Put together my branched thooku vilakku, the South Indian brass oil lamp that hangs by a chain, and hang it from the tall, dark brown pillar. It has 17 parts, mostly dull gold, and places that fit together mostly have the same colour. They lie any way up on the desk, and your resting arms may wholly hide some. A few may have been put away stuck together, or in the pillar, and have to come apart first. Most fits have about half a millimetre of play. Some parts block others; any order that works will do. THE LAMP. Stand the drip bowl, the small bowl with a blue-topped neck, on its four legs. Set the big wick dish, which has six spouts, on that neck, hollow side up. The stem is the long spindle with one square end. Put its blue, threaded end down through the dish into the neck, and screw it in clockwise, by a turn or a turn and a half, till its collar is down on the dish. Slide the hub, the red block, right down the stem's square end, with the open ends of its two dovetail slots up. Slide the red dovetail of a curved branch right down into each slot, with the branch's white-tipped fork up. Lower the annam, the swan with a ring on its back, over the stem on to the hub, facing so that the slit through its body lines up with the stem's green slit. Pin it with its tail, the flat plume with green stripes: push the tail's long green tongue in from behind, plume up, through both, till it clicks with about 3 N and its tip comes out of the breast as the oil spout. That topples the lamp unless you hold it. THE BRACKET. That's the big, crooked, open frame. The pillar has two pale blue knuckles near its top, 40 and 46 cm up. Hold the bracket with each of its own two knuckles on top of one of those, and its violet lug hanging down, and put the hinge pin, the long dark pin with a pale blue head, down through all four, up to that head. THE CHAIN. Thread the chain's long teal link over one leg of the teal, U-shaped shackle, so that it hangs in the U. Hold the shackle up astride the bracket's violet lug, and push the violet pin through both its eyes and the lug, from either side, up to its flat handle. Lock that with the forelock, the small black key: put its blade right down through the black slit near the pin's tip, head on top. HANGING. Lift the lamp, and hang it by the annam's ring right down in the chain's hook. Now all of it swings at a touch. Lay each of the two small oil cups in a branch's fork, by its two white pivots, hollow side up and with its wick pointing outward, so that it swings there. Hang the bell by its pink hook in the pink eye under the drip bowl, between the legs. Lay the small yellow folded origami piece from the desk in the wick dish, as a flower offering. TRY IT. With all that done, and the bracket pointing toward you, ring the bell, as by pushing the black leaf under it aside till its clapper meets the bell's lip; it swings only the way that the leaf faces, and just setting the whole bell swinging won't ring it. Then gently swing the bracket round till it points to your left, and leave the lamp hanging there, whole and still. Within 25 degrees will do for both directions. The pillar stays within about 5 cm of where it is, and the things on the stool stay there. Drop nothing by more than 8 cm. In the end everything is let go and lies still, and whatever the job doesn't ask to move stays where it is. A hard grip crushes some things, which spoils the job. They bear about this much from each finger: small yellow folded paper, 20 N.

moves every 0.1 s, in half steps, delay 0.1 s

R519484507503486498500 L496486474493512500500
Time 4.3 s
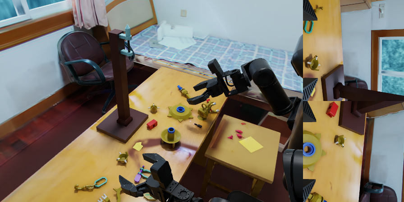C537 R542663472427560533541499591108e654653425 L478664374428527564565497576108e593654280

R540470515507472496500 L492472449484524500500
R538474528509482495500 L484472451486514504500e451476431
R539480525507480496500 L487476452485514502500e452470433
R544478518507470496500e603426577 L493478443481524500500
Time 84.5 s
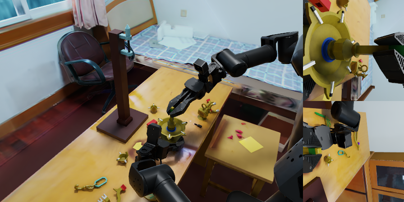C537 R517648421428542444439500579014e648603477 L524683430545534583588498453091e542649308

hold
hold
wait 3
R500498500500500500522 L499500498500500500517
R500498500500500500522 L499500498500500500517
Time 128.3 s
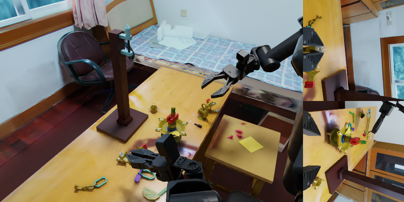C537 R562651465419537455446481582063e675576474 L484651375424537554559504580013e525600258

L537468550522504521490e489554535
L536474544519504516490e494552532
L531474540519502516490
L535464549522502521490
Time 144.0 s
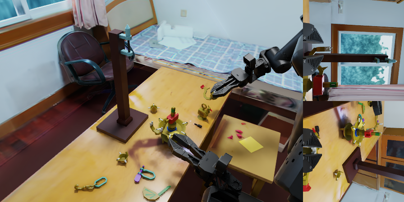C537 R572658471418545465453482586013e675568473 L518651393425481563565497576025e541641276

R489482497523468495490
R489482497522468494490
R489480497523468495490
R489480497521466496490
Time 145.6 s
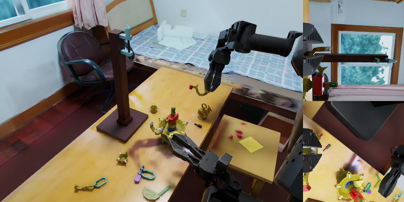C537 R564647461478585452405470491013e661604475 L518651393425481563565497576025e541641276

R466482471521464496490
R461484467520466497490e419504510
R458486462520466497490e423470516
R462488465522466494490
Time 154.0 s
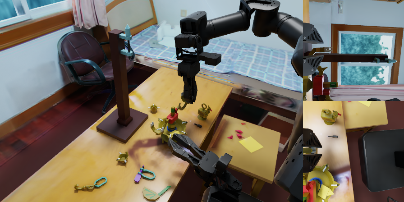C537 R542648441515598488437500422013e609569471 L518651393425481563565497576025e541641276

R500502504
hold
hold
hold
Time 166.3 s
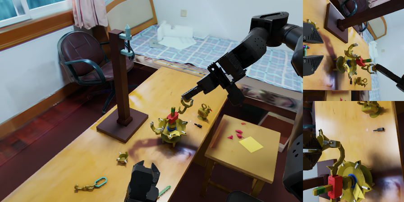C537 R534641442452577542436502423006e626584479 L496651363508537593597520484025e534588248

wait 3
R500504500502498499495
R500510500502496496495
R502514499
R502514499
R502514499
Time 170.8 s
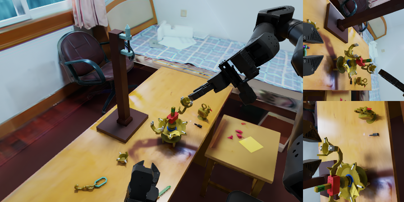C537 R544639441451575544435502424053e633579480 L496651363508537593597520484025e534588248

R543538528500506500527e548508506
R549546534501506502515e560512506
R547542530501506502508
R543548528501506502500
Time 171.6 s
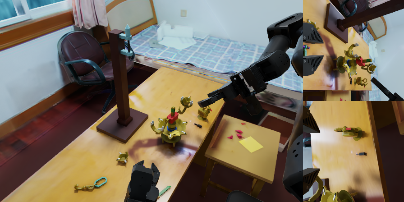C537 R559656451451572549430501428074e652587480 L496651363508537593597520484025e534588248

R531554521501504502500
R541566524500508500500
R533550515
R527542514
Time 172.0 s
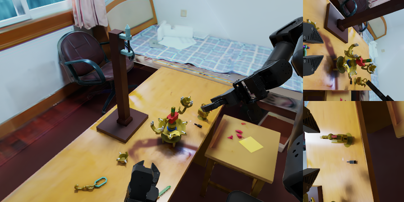C537 R564664454451572550428500430074e657590479 L496651363508537593597520484025e534588248

R521536515500504500500
R523536514
R518530510
R515524509502502499500
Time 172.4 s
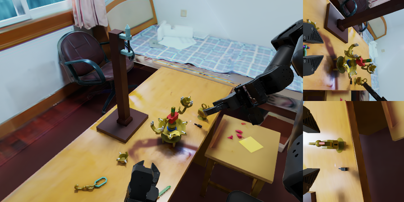C537 R567671457452571551427500431074e660592478 L496651363508537593597520484025e534588248

R512520509
R510518505
R508516505500502500500
R509514506
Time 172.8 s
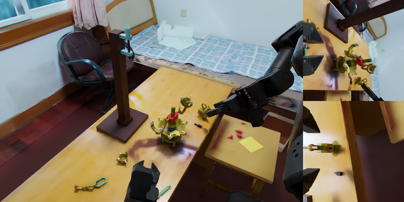C537 R568673458452571552427500432074e661592478 L496651363508537593597520484025e534588248

R510516505
R508512505
R507506503
R503502501
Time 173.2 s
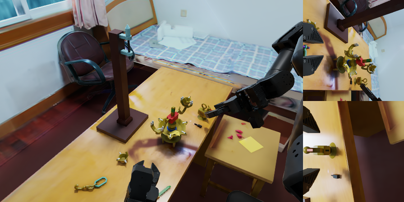C537 R569675459452571552427500432074e661593478 L496651363508537593597520484025e534588248

hold
hold
R495510508500502500481
R488518514500502500481
R483526518500500500470
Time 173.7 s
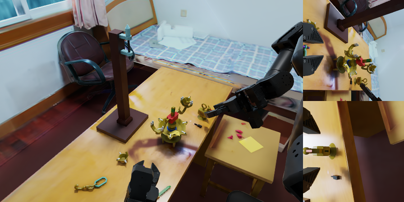C537 R569677460453571552426500433061e660593478 L496651363508537593597520484025e534588248

R483526518501500502479
R489516513500500500487
R490514511
R488512512
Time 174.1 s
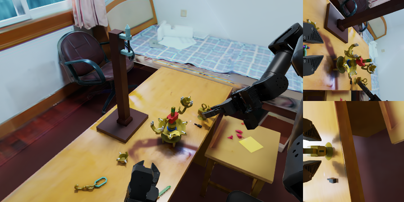C537 R566681463453571552426500433041e657594478 L496651363508537593597520484025e534588248

R486510511
R489508509
R491508508
R491510508
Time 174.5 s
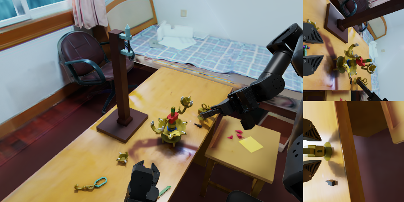C537 R564684465453571552426500433040e656595479 L496651363508537593597520484025e534588248

R491510508
R493508507
R495504503501500502460
R496500500501500502460
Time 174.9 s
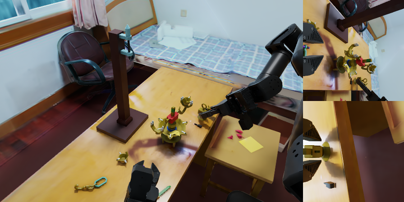C537 R563685466452570553426500433027e655595479 L496651363508537593597520484025e534588248

R497500499500500500471
R500500500500500500477
R500500500500500500477
R500500500500500500477
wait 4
R500464500
R499426498
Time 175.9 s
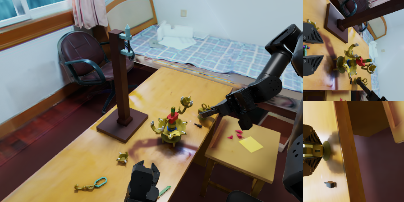C537 R564681465453571552426501433024e656593479 L496651363508537593597520484025e534588248

R487400487
R483398473500498504490
R480404449499496503490
R478408436500494504490
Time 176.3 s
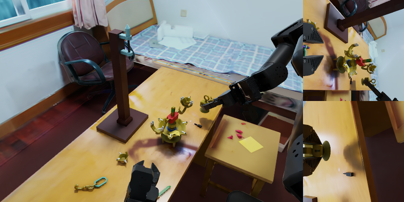C537 R562663458453571552426501432024e655589479 L496651363508537593597520484025e534588248

R472412423500492504490
R474414422499494503490
R461416421500492504490
R454418425500490504490
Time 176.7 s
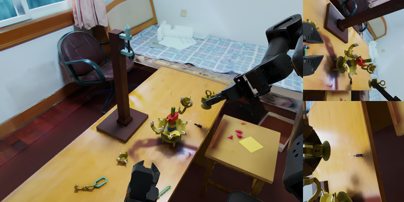C537 R558649445451571551428501430024e644586480 L496651363508537593597520484025e534588248

R438424433500490504490
R424426441500492504490
R420444457500494504490
R424456471500496504490
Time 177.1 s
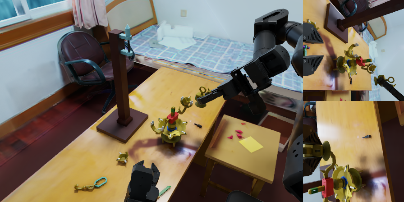C537 R544636433448571547432500426024e624580478 L496651363508537593597520484025e534588248

R430464477501496502490
R457474487e465454484
R458476488e468448482
R451478488501498502490
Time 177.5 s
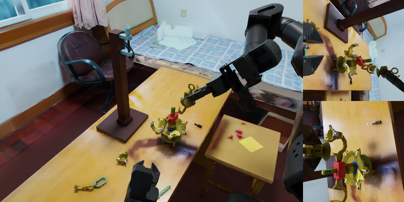C537 R534632429447571546434500425024e614573474 L496651363508537593597520484025e534588248

R444476485
R453478489501496502490e473458479
R463492490e477458481
R473500498
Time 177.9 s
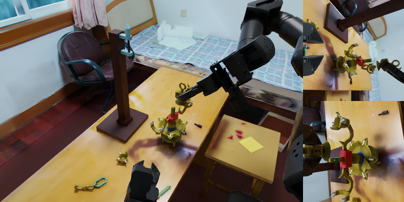C537 R526629427445571545436499424024e609568471 L496651363508537593597520484025e534588248

R482510497
R484508496
R486510497e487474487
R486508497e489468486
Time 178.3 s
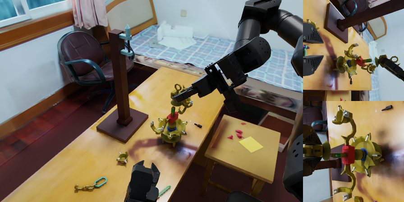C537 R522632426446571545436499424024e605565468 L496651363508537593597520484025e534588248

R487502501
R486504499
R490504499500498500490
R497504499e499486494
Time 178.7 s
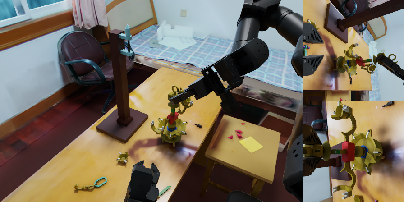C537 R520632425445570545436499423024e604562467 L496651363508537593597520484025e534588248

Re500484496
hold
hold
hold
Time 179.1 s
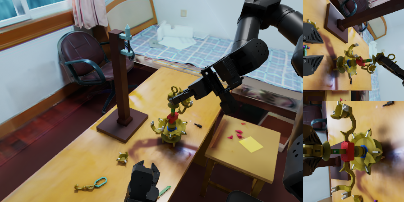C537 R520633426445570545436499423024e603561466 L496651363508537593597520484025e534588248

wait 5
R499508498
R501516497503500501490
R501516497
R502516499
R501516502499500498509e496490493
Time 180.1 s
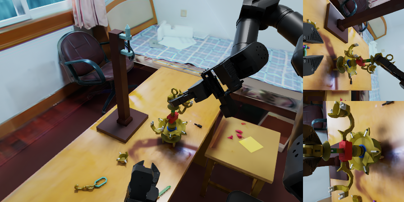C537 R520635425445570546436500423024e602561465 L496651363508537593597520484025e534588248

R501520502e493488493
R499524503
R500528500
R501528502
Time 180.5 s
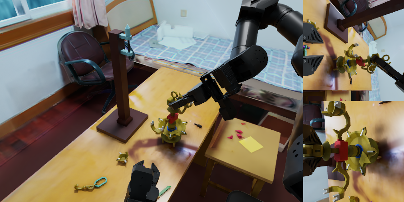C537 R520640425445570545436500423024e601561464 L496651363508537593597520484025e534588248

R499518503
R498514501
R498514501
R500518500
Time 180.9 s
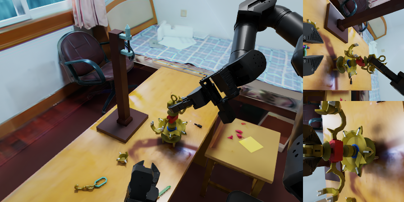C537 R520643425445570545436500423024e599563464 L496651363508537593597520484025e534588248

R500518500e491496494
R499516503e493496493
R499510503
R498506501
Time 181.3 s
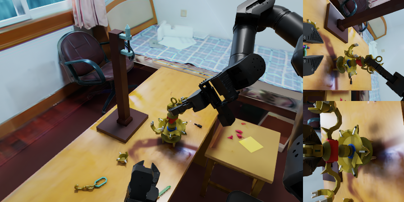C537 R520646425445570545436500423024e598563463 L496651363508537593597520484025e534588248

hold
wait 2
L502508499494512509500
L502516499487524517500
L494512501486528523508
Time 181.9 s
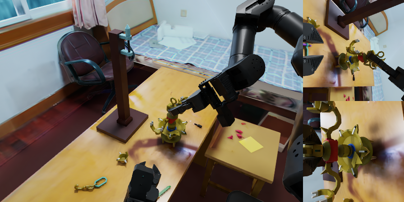C537 R520646425445570545436500423024e598563463 L498653363515542589593524473025e532590249

L493510500487528524508
L493510500489528523509
L493514500487528522506
L494512501487528522507
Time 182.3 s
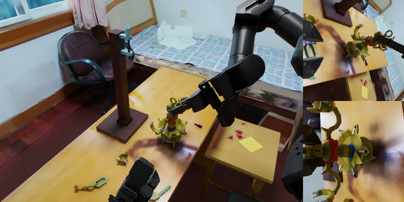C537 R520646425445570545436500423024e598563463 L498658362527556578578535448035e528595253

L494510501487528522506
L494512501487528522507
L495512503487528522505
L495512503487530522507
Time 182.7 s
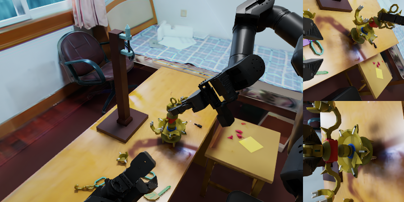C537 R520646425445570545436500423024e598563463 L498662362533569565558539429042e524600259

L495510503489530523505
L494510501489528523507
L496510500487528522505
L497512502487530522507
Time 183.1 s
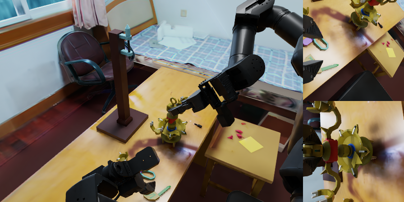C537 R520646425445570545436500423024e598563463 L498664361534579552538539416048e521603265

L497512502487530522506
L497514502487528522508
L498516501487528522506
L500516500485530521507
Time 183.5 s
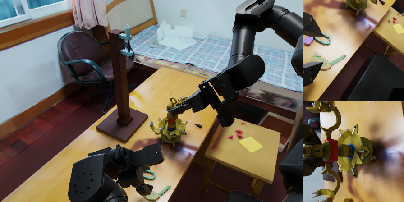C537 R520646425445570545436500423024e598563463 L497668361529589534509533406057e517606273

L500514500485530521505e487518536
L499514503487530522507e489516535
L499514503489530521505
L500514500486530520507
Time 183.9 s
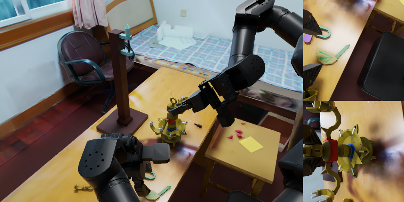C537 R520646425445570545436500423024e598563463 L497671360521595521486524404063e514608279

L500516500485530521505
L503510501491518512500
L503508501495516510505
L498512497489522516505
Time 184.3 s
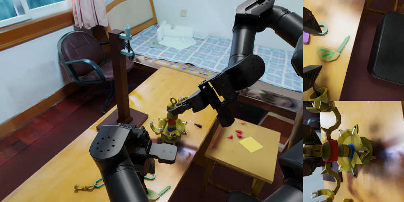C537 R520646425445570545436500423024e598563463 L496674360512599510469514406068e513609284

L503510501491520512500e489486516
L504510502491520512505e488482514
L494512494488524519500
L503510501491520512500
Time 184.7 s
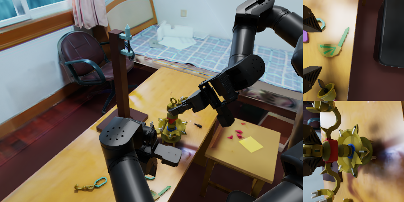C537 R520646425445570545436500423024e598563463 L496677360501600501452501412073e511607287

L503504501496508505500
hold
hold
hold
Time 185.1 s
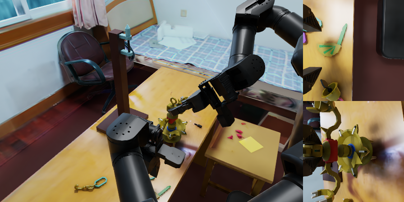C537 R520646425445570545436500423024e598563463 L497677360500600500450500413074e511608289

L499522498500500500480
L500540500500500500480
L503538498499500498484
L504530500499500498493
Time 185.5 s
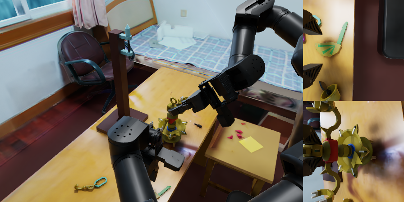C537 R520646425445570545436500423024e598563463 L496682360500600500450500414056e511609289

L502528499
L503526498e498496504
L502522499e498494504
L496512498
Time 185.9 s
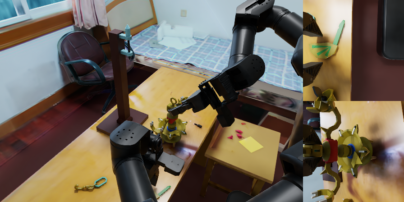C537 R520646425445570545436500423024e598563463 L497687360500600500450500414054e511610290

L499512498
L500514500
L502518499
L503518498
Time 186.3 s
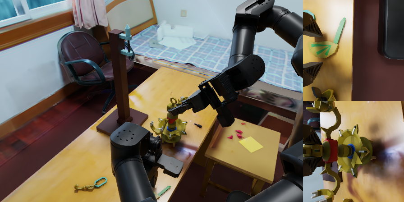C537 R520646425445570545436500423024e598563463 L496689360499600500450500413054e511610290

L503512498
L502506499501500497460
L503502501501500497460
L502500499499498498460
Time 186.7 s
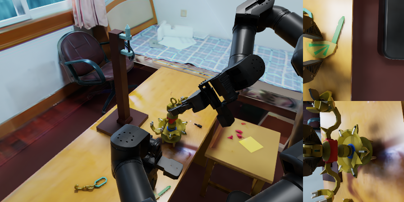C537 R520646425445570545436500423024e598563463 L496691360500600500450500413035e511610291

L503500501500500500466
L500502500500500500466
L500500500500500500466
hold
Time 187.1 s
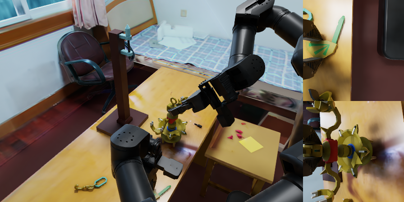C537 R520646425445570545436500423024e598563463 L497690360501600500450500413035e511609290

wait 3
R500500500500500500490 L501470502
L501440502
L495436503
L491436515513500499490
L490434525521500496490
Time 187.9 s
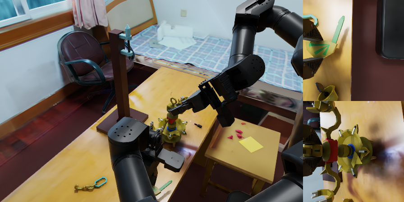C537 R520646425445570545436500423024e598563463 L497679361502600503450503414035e510607289

L485436525521498496490
L488440533526500493490
L486440542534500491490
L485462525523498495490
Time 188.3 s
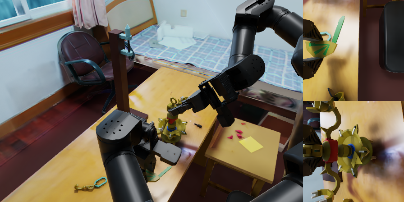C537 R520646425445570545436500423024e598563463 L495666369508597524451524417035e510603285

L485464525523498495490
L486452539533500492490
L478442541537498491490
L480444540537498491490
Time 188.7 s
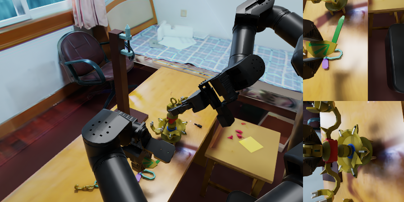C537 R520646425445570545436500423024e598563463 L493658376513589543452543424035e511602284

Re498490497 L480446540537500491490
Re497490495 L481446542539500490490
L482444544539498490490
L484444543537500491490
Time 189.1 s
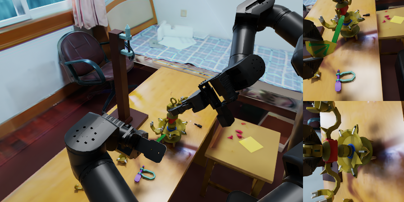C537 R520646425445570545436500423024e598562462 L490645386520570568456569442035e511604284

L486448546538502493490
L486454551539504495490
L489462551537508499490
L493464554537510503490
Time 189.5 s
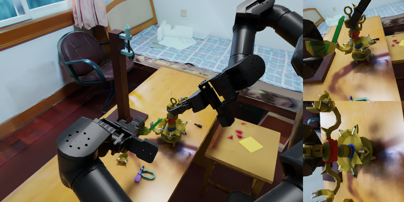C537 R520646425445570545436500423024e598562462 L488636397525549583455582465035e511608289

L497470556536514506490
L498478555534516510490
L501482556533516512490e500512531
L506486555533516515490e499504522
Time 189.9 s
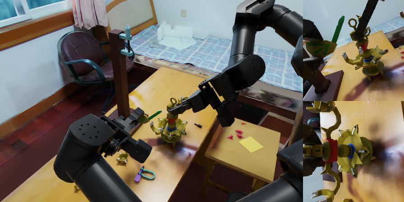C537 R520646425445570545436500423024e598562462 L488633407531531590447584489035e511612296

L510498555528518518490
L513502555527520521490
L512502554525520522490
L512504554525520522490
